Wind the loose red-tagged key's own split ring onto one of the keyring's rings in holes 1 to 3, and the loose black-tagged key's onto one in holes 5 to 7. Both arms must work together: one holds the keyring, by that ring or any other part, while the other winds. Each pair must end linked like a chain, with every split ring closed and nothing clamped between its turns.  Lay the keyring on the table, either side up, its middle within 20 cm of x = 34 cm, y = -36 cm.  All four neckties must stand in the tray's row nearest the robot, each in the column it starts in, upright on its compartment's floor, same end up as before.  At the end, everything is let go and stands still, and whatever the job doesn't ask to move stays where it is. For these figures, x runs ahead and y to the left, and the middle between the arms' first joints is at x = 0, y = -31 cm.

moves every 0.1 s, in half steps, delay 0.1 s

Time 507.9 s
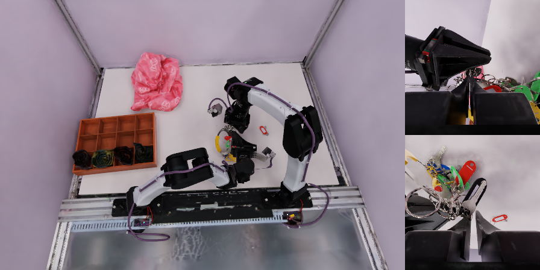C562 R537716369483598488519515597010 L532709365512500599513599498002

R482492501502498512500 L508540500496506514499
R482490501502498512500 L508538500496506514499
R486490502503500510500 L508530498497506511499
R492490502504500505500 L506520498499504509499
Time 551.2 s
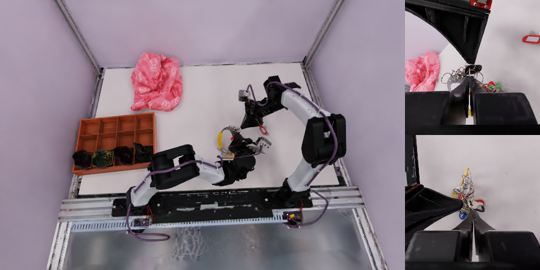C562 R536706370421561491509527596003 L535708364522508597576561478002

R494502508506512473498 L487530504486500488499
R494504508506512473498 L487530504483502486499
R494504508504512472498 L491532505483502486499
R494502506506510471498 L493530504485504484499
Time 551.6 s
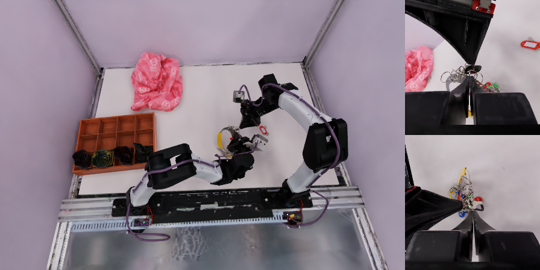C562 R535706370429570496516522596003 L534708364522509597583551476002

R495502506505510469498 L495530504485504484499
R495500506505510469498 L497526503485506484499
R497500505505510469498 L499524502484506482499
R497500505505508467498 L501524502486508481499
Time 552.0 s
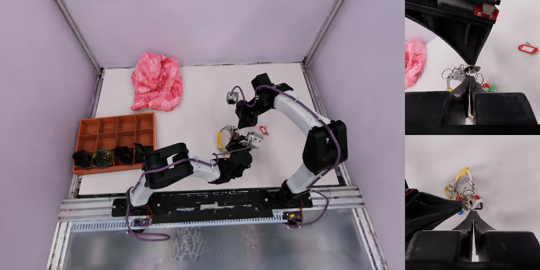C562 R533707370438579500522517596003 L533708365522510597589540476002

R499502502505508467498 L502524501485508479499
R499502502504508465498 L504526501485508479499
R501506502504508465498 L506526500485510479499
R500508500502506464498 L506528500485510477499
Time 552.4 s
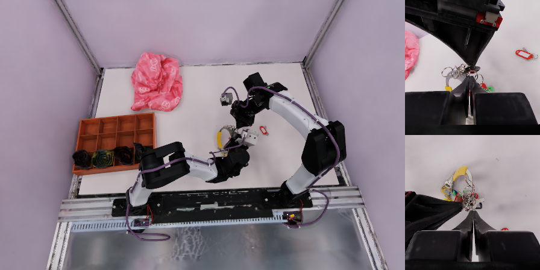C562 R532706370449586505526510596003 L532707365522511597593527476002

R500510500502506464498 L508528500485512477499
R502512501498504471498 L510530499485512486499
R506514500497504478498 L514532498488512493499
R510514497495502485498 L515532495490514501499
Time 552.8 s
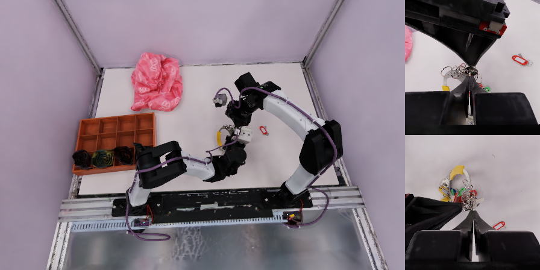C562 R531705370458590508529505596003 L531707366523511597596515476002

R507514496494502487498 L515532495491514505499
R507516496494500487498 L515532495492514507499
R507514496495500489498 L515532495492514507499
R505514496495498489498 L513532494492512507499
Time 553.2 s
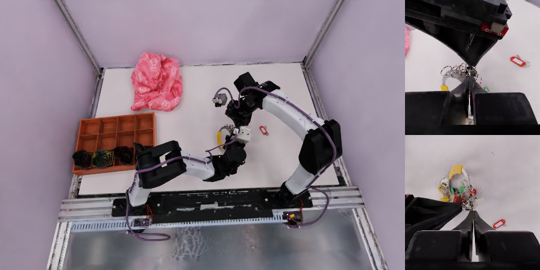C562 R531706371460591508530504595003 L531707366523511597596513475002

R505512494496498493498 L512530492492512509499
R502510493494498495498 L510528491494510508499
R501508491 L509526489494510508499
R498508492 L507524489496508507499
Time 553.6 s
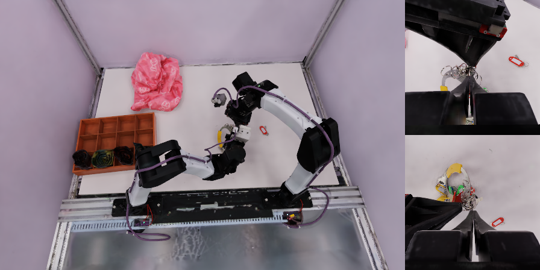C562 R532706371464593509531503595003 L532707367526512596595512473002

R498506492 L505522490496506507499
R495506491 L503522491496504507499
R496504493 L501520491498502507499
R496502493 L501518491498502507499
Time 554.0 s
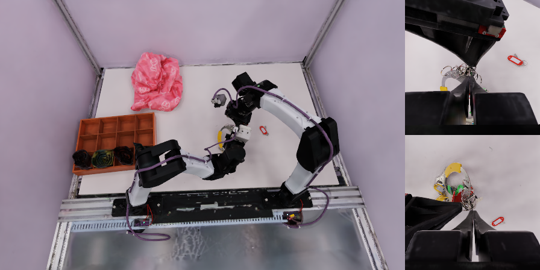C562 R532707371465593508531503595003 L532708367527513596595512472002

R496500493 L501518491498502507499
R496500495 L501518491498502507499
R496500495 L502518493498502507499
R496500495 L502516493498502507499
R496500495 L502516493498502507499
R496500495 L502516493498502507499
R499500496 L502516493498502507499
R498500494 L502516493498502507499
R496500495 L502516493498502507499
R496500495 L502516493498502507499
R497500497 L502516493498502507499
L500516494498502507499
R499498496 L500516494498502507499
R497498497 L500516494498502507499
R497498497 L500516494498502507499
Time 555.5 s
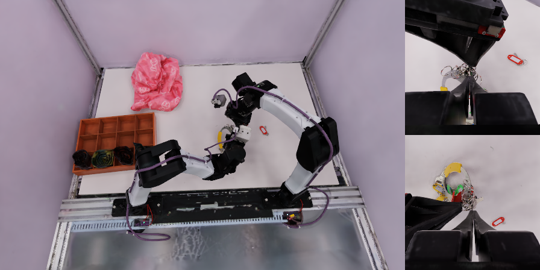C562 R532708371464593507530504595003 L532708366527513595595513471002

R498498499 L501514496500502506499
L501514496500502506499
L501514496
R498498501 L499514498
R497498503 L500514500
R496500507 L499516504
R495502512 L499516509
R496504520 L496518516
R494506527 L496520522
R492508536 L497520530
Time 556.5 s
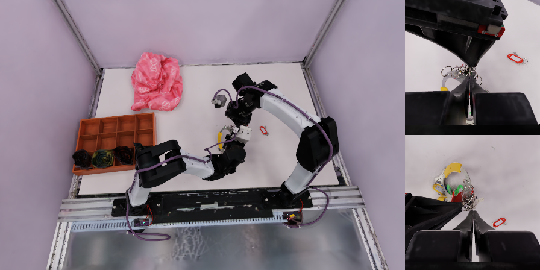C562 R532708371463593506530506595003 L532709366527514595595513471002

R491506545 L497520539
R492510549506500498498 L498524542
R493510552508500498498 L497524545
R494510554508500500498 L499524546
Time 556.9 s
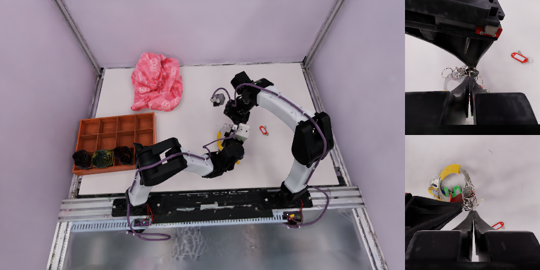C562 R531712375464593503530508595003 L531712370528516595594515469002

R493506559511500501498 L499522551
R493504561511500501498 L499522552
R492504563513502500498 L497522553
R492502563513502502498 L497522553
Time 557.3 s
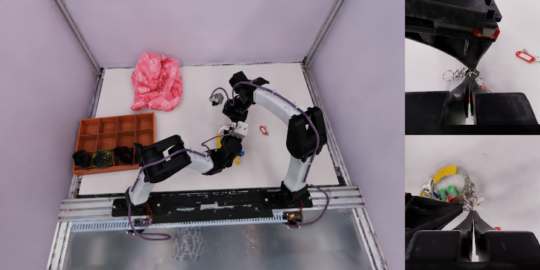C562 R531716379465594501529510595003 L531716375529517594594515468002

R492502563515502502498 L497522551
R493500561515502502498 L496522549
R495498558515502502498 L498520547
R495492552515500502498 L498516540
